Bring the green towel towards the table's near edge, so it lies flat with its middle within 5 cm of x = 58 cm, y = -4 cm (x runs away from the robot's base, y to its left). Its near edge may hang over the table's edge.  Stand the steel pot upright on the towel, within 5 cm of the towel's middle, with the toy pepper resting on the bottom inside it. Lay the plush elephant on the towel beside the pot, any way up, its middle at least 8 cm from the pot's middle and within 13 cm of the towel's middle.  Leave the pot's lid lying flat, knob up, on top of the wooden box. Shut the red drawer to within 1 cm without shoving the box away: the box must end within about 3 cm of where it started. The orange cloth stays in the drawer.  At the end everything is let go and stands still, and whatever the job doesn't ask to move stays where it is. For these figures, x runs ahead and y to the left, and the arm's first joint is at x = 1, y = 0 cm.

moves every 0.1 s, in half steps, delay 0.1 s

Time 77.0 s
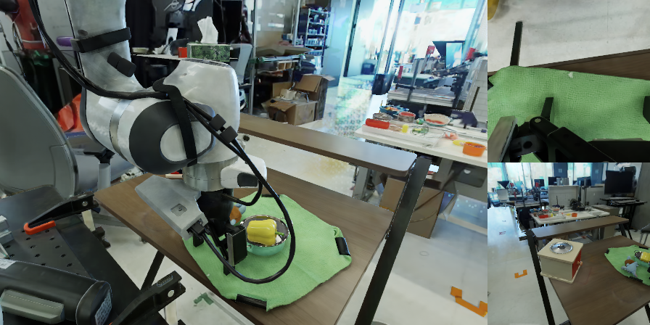C524 R487595350500600503431498572089e449432311

R480512472495506502500
R480512472495506502500
R483512475495506502500
R486512477496506500500
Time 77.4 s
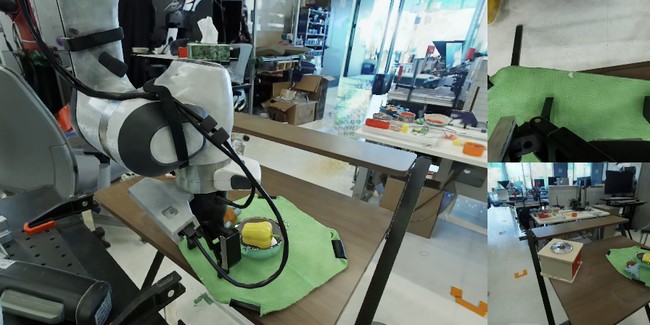C524 R484595348500600502431498572089e448431311

R491512481496506500500
R494512484496506500500
R496512485493506501500
R496512485493506501500
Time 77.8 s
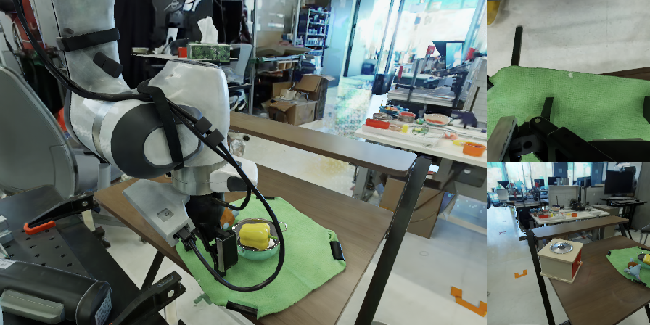C524 R483595348500600503431498572089e448431311

R497512486495504502500
R497512486495504502500
R497512486495504502500
R497512488495504502500
R497512488495504502500
R497512488495504502500
R497492488495504502500
R498472490495504502500
R498440490495504502500
